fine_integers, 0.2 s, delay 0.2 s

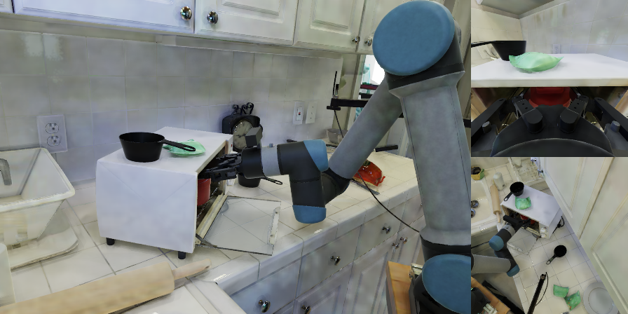R 607 85 154, 94 20 -26, 21 -98 0, 84. Camera 242 752 440, 37 -88 -31, -91 -41 7
60703,8523,15422,-23842,-2481,-18210,8448

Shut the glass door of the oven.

50464,3088,15003,-24319,-5054,-15429,3283
